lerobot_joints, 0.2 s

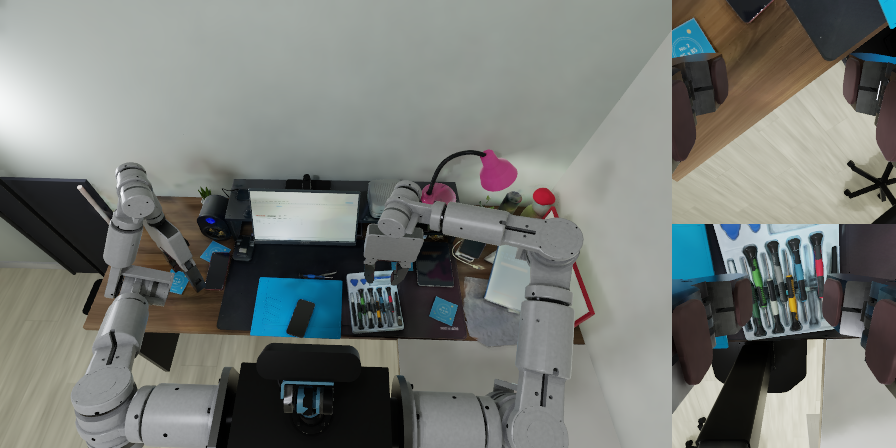R joints 19 78 160 85 112 -75 -110, 461 -186 195, -2 3 -100, -9 -100 -3, 67. L joints -149 -73 112 -105 -70 149 -22, 436 449 219, -10 -1 -99, -64 -76 7, 102. Camera -104 -39 1334, 57 1 -82, 3 -100 1
{"right_j1.pos": 18.5, "right_j2.pos": 78.4, "right_j3.pos": 159.9, "right_j4.pos": 84.6, "right_j5.pos": 111.8, "right_j6.pos": -75.3, "right_j7.pos": -110.1, "right_grip.pos": 66, "left_j1.pos": -149.3, "left_j2.pos": -72.6, "left_j3.pos": 112.4, "left_j4.pos": -105.0, "left_j5.pos": -69.7, "left_j6.pos": 149.3, "left_j7.pos": -22.5, "left_grip.pos": 100}

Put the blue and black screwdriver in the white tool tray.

{"right_j1.pos": 19.8, "right_j2.pos": 80.7, "right_j3.pos": 156.8, "right_j4.pos": 81.9, "right_j5.pos": 114.7, "right_j6.pos": -73.1, "right_j7.pos": -108.3, "right_grip.pos": 67, "left_j1.pos": -149.3, "left_j2.pos": -72.6, "left_j3.pos": 112.4, "left_j4.pos": -105.0, "left_j5.pos": -69.7, "left_j6.pos": 149.3, "left_j7.pos": -22.5, "left_grip.pos": 100}
